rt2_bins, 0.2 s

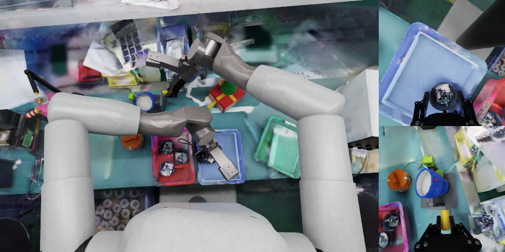R 479 113 118, -8 52 -85, 97 -14 -18, 18. L 238 -50 40, -22 -15 -97, -57 82 0, 61. Camera 138 3 855, 27 4 -96, 1 -100 -4

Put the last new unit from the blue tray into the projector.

0 128 128 128 128 128 128 255 128 128 128 128 128 128 182
